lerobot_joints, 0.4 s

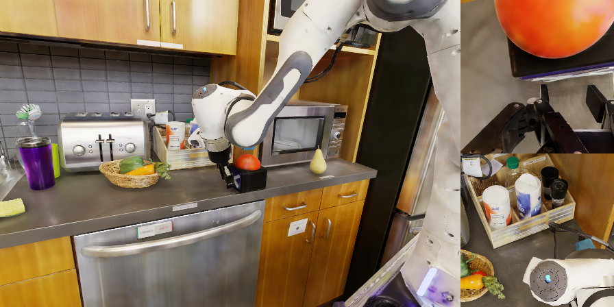R joints 27 22 -3 -118 -38 134 -18, 565 169 33, 20 -40 -89, -91 26 -32, 45. Camera -50 658 367, 74 -60 -29, -62 -79 5
{"j1.pos": 27.3, "j2.pos": 22.0, "j3.pos": -2.6, "j4.pos": -117.9, "j5.pos": -37.9, "j6.pos": 133.6, "j7.pos": -17.8, "grip.pos": 52}

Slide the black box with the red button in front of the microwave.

{"j1.pos": 23.3, "j2.pos": 15.2, "j3.pos": -6.2, "j4.pos": -128.1, "j5.pos": -43.6, "j6.pos": 140.6, "j7.pos": -22.2, "grip.pos": 52}
